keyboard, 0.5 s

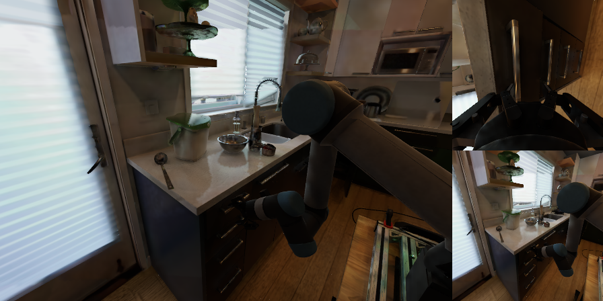R 45 523 597, -58 62 53, 46 78 -42, 64. Camera 432, 1 37 93, 100 -2 0

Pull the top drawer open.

> d22 r1 s20 k2 e1 l4
